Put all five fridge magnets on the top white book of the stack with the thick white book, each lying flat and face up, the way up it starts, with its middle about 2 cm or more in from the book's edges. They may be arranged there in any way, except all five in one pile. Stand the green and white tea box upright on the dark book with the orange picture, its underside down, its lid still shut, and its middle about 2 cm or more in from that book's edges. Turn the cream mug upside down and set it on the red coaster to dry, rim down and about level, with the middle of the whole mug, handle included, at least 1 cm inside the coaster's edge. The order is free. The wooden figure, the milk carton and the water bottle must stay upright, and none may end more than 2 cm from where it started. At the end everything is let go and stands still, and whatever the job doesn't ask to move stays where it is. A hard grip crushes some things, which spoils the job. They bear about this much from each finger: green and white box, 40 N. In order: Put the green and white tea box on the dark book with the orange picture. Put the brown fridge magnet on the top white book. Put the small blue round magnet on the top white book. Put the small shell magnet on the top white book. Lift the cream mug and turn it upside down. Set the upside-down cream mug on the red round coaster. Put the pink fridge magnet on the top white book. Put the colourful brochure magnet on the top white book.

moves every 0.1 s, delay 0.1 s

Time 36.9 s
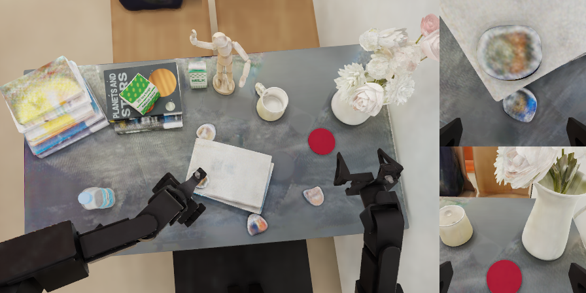C581 R580696275491536593600500510099e600714162 L469725246517597520574501433089e395649213

L488510474501498497500
L494512482
L497513488500499498500
L498514491
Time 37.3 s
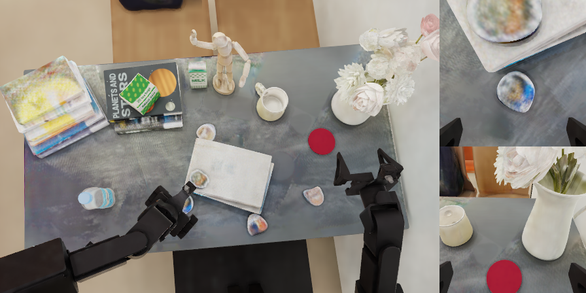C581 R580696275491536593600500510099e600714162 L467729241521595523575500434089e391650207

L495510493
L495509497
L496509499
L498511498
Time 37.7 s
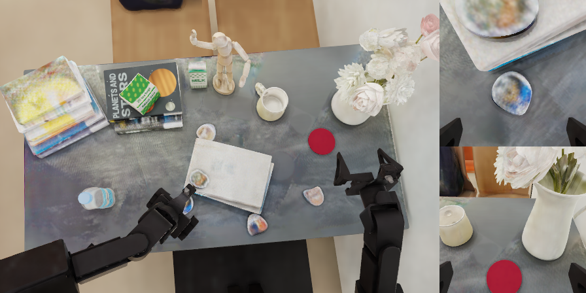C581 R580696275491536593600500510099e600714162 L466731240520595523576500435089e392652206

L499512497
L500512497
L502510497
L503506497
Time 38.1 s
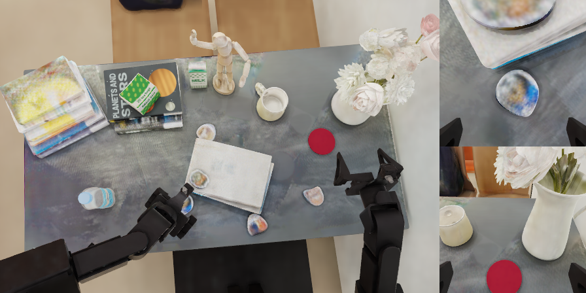C581 R580696275491536593600500510099e600714162 L465734241519595523577500436089e392653206

L502504497
L502504497
L502503497
L502503496
L502502497
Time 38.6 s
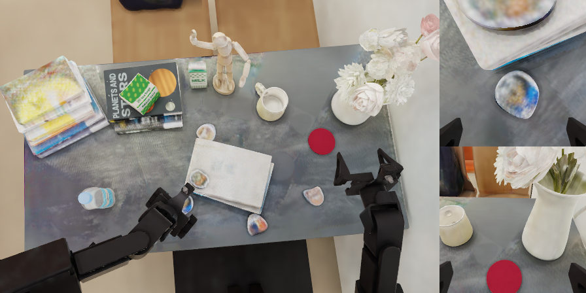C581 R580696275491536593600500510099e600714162 L465735240519595523577500436089e392653206

L501501498
hold
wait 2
L502508501
L503516502
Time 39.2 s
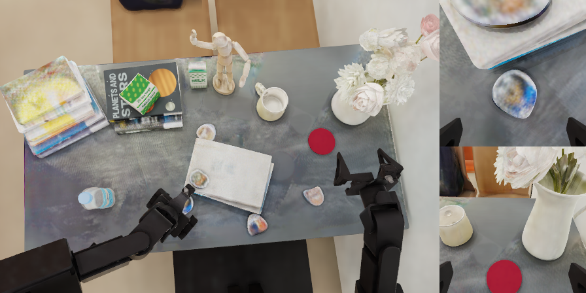C581 R580696275491536593600500510099e600714162 L466736240520595523576500435089e393655207

L504525504
L503527506
L501523506
L499518504
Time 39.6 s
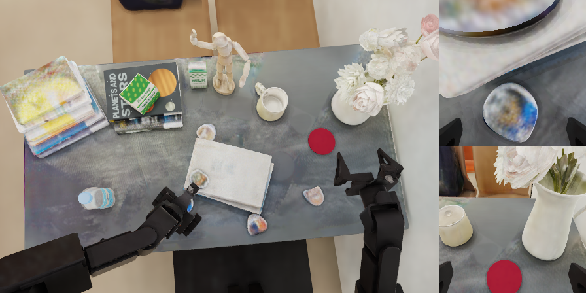C581 R580696275491536593600500510099e600714162 L468745241520595522576499435089e396659209

L497512503
L498509501
L499507501
L499507501
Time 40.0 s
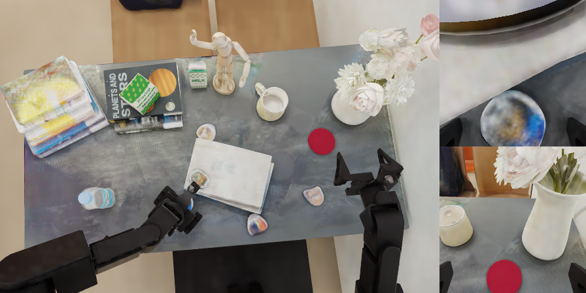C581 R580696275491536593600500510099e600714162 L468749242519595523577500436089e397661210

L499505501
L499505501
L499505501500499500460
L499505501500499500460
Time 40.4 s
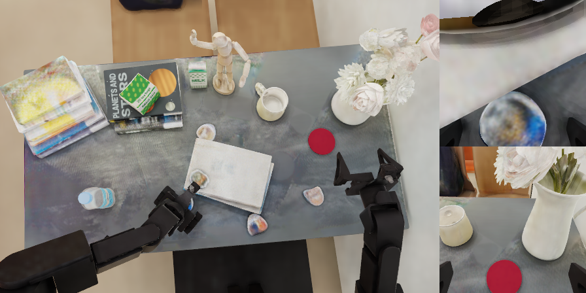C581 R580696275491536593600500510099e600714162 L468749242520595523576500435075e398662210

L498502499500499501460
L497502499499499501474
L499502498499500500475
L498502498499500500475
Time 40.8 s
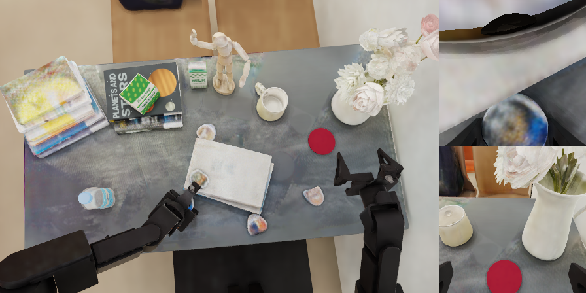C581 R580696275491536593600500510099e600714162 L468749242520595523576500435056e398662210

L496494495
L494486492
L495474490
L492465492
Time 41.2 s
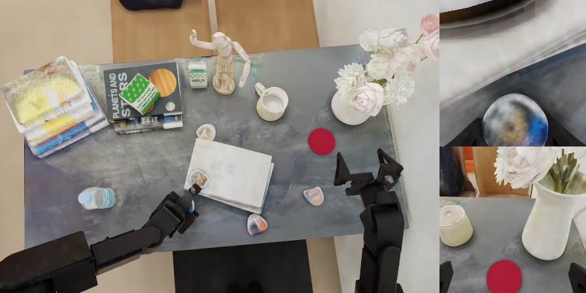C581 R580696275491536593600500510099e600714162 L468746238520596520576498435056e396660209

L495472500
L498484504
L498493504
L497494504
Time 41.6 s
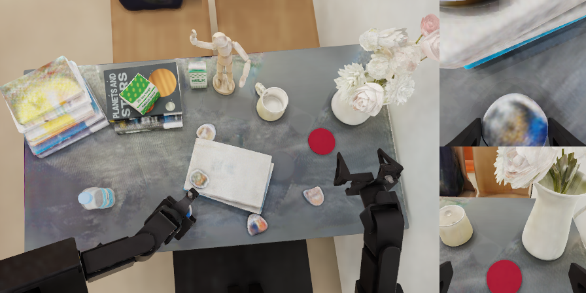C581 R580696275491536593600500510099e600714162 L468741237520596521576498434056e394657207

L497494504
L497493504
L496494504
L497497503
L500498502
L500499502
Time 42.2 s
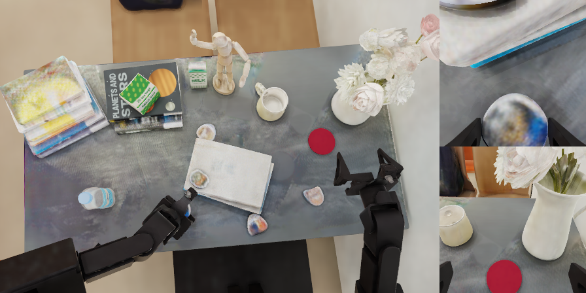C581 R580696275491536593600500510099e600714162 L467739238520596522576499435056e393656207

hold
hold
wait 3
L503489500
L505478501501499500490
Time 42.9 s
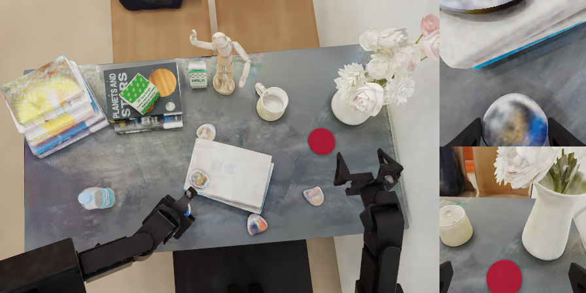C581 R580696275491536593600500510099e600714162 L466738238519596522576500435056e393655207

L516467505503500498490
L523464506502501498490
L531470512502501498490
L538479518502502497490
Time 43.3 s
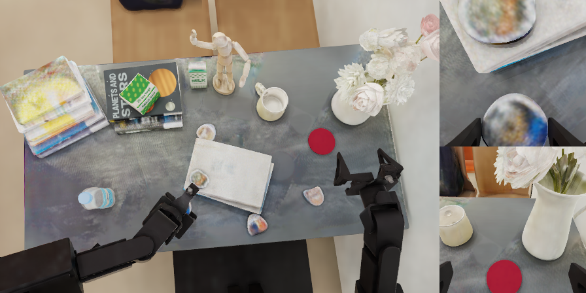C581 R580696275491536593600500510099e600714162 L470726242517595526578503438056e394653210

L532490511500503497490
L526496514
L526501519499499500490
L533501527
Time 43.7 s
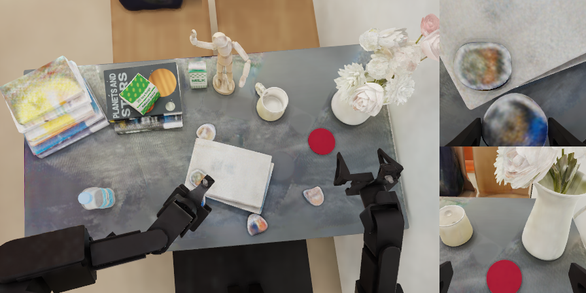C581 R580696275491536593600500510099e600714162 L481722248519595526578502437056e401655219

L533502527
L528504528499498501490
L526504526
L520503517
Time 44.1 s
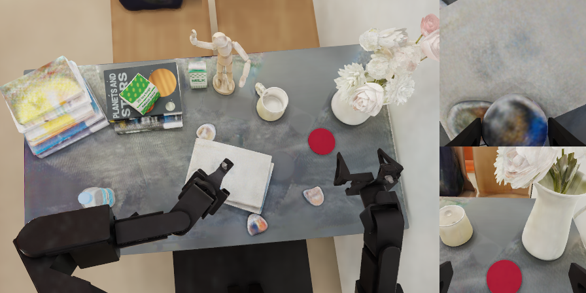C581 R580696275491536593600500510099e600714162 L492723258519595526578501437056e411658228

L514506513498499500490
L513508512
L516507513
L514506510
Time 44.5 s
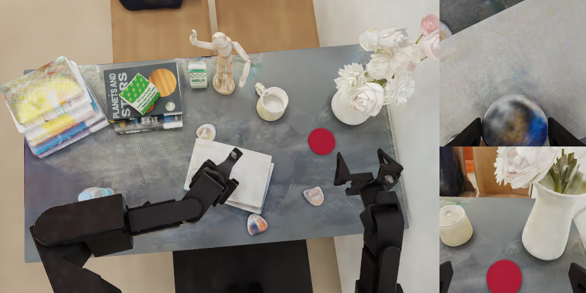C581 R580696275491536593600500510099e600714162 L497724263519595525579501438056e416659232

L511506508
L509507506
L508508504499499500490
L507509502
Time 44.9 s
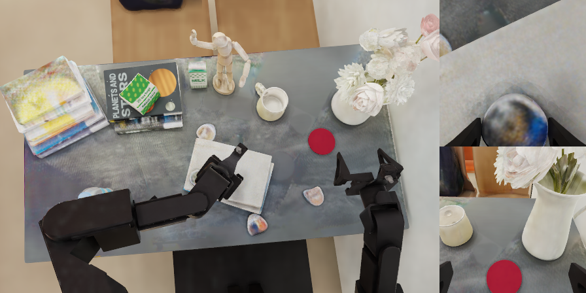C581 R580696275491536593600500510099e600714162 L498725265518595525579501439056e419660234

L507511501
L507512499
L506511497
L506509495497501500490
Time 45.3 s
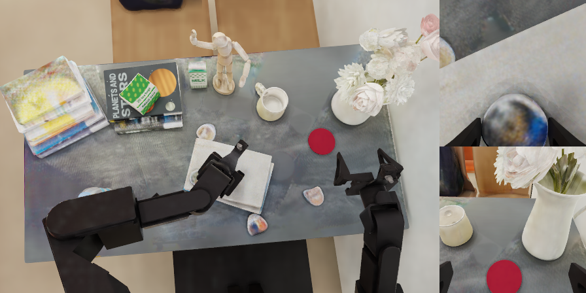C581 R580696275491536593600500510099e600714162 L499727267518595526579502439056e420661234

L506508495
L505507495
L505506495
L505506495
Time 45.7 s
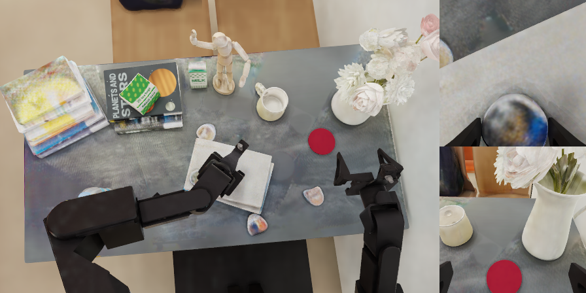C581 R580696275491536593600500510099e600714162 L499727267518595526579501439056e421661234

L504506495498500500515
L502505497499500500515
L501502498499500500513
hold
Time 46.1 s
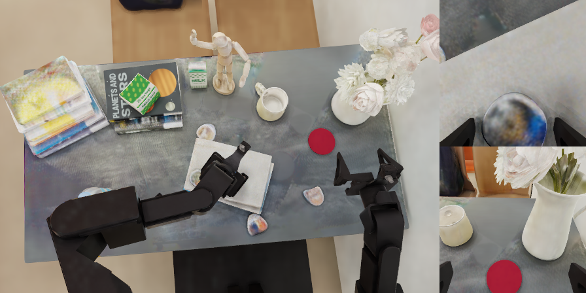C581 R580696275491536593600500510099e600714162 L500728266519595524579500439068e421662235

hold
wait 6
L499490499
L499479499
L496475502500498499500
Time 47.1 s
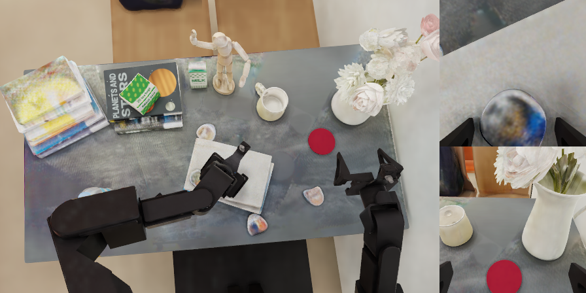C581 R580696275491536593600500510099e600714162 L500728264517596521579499439068e421661235

L493473508500495498500
L485482511498491498526
L477489512496488498526
L472493514494485500514
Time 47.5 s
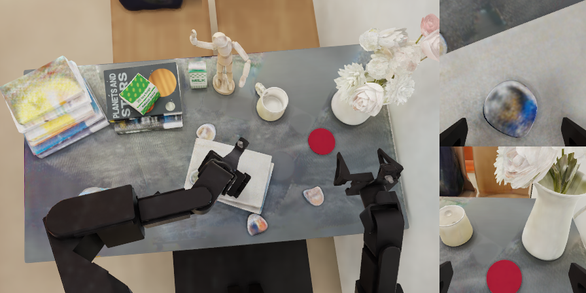C581 R580696275491536593600500510099e600714162 L498721265519597517584493447092e420659235

L472496515492483501500
L475498517492483502500
L475499520492483503500
L479500523492483503500
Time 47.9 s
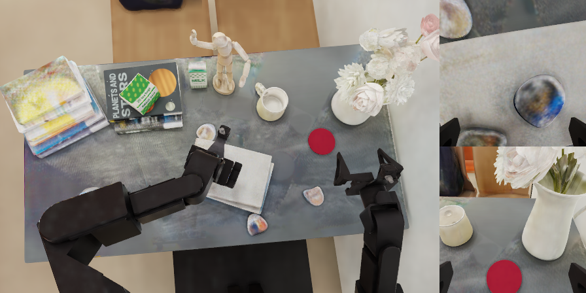C581 R580696275491536593600500510099e600714162 L490722268514599505594489468093e418659234

L482499528493483503500
L488499535492484503500
L492500540493484504500e523484521
L492502545494484505500e528481524
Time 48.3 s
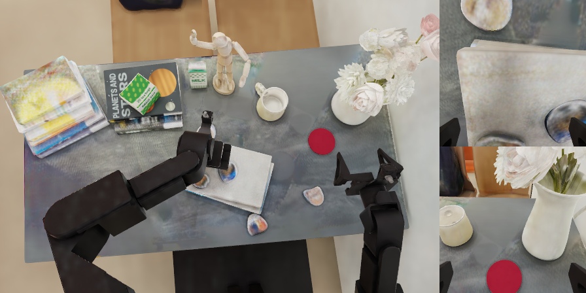C581 R580696275491536593600500510099e600714162 L486725277511599492599488492093e423657237

L488503547494486507500
L490504534495488505500
L491506532496489505500
L492505530495490504500
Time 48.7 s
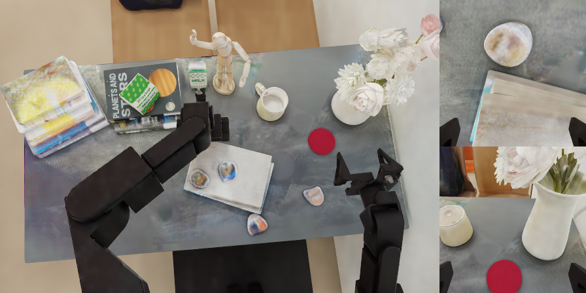C581 R580696275491536593600500510099e600714162 L484728290507598484600494508093e434653245

L493504532497490504500e533484517
L493500522499494503500e521482512
L487499522501495506500
L491503518500495504500
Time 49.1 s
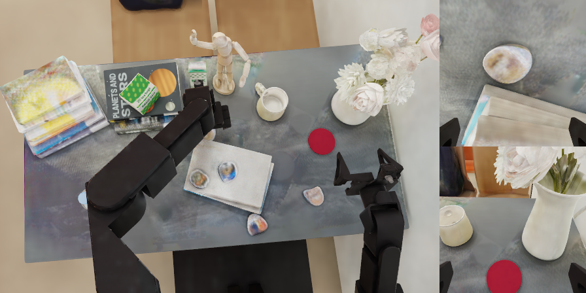C581 R580696275491536593600500510099e600714162 L484730297507598479598497518093e444651249

L495505515499496503500
L496502509500497502500
L493503505501498502500e506493503
L494505502e504493502
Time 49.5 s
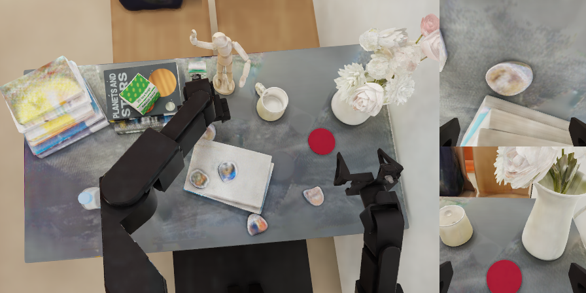C581 R580696275491536593600500510099e600714162 L484733299508597477598497522093e449651250

L492503504502501504500
L496500507502500502500
L498501505
L496502504
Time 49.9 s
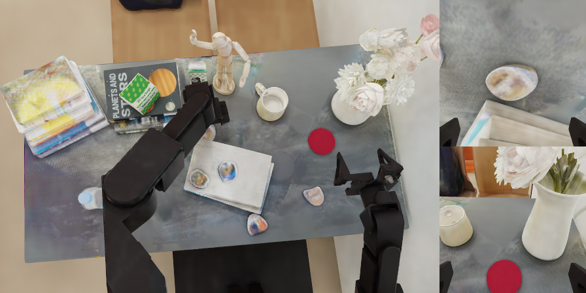C581 R580696275491536593600500510099e600714162 L484735299506597477598499521093e450651251

L496501502
L496501501
L497501501
L497501501
L497501501
L497501501
L497501501
L498500500
L498500501
hold
L498513499501498501494
L498526498501496501494
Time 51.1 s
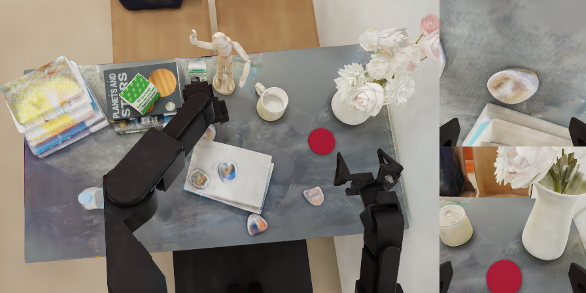C581 R580696275491536593600500510099e600714162 L482736301505598479598500522091e451653251

L501531494499497500500
L504527494
L502514500
L501507502
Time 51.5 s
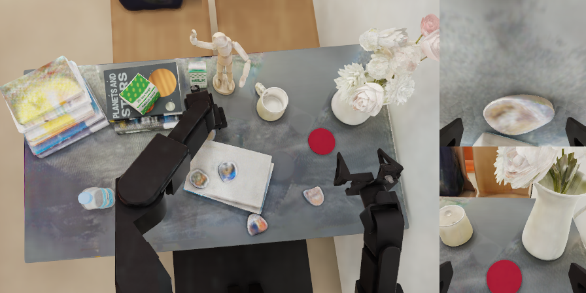C581 R580696275491536593600500510099e600714162 L482748298505597478597501524087e455658250

L501504503
L502504502
L503503501
L503503500
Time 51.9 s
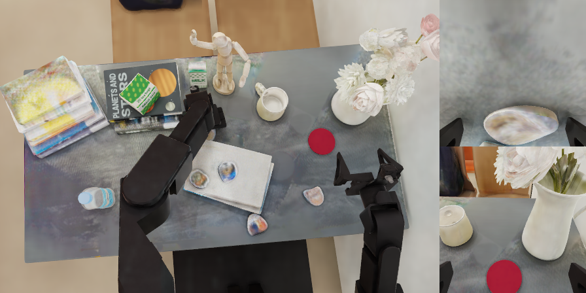C581 R580696275491536593600500510099e600714162 L482749298505597478597501524087e456659250

L503503500500499499460
L503503500500500499460
L499502499500499500460
L499500499500499499470
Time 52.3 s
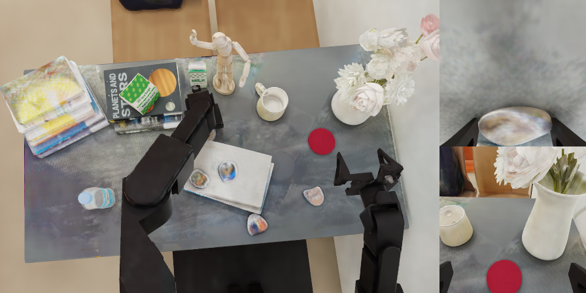C581 R580696275491536593600500510099e600714162 L483749299505598479597500523060e457659250

L499500499500499499470
L500500499500500499470
L503492502
L505484506
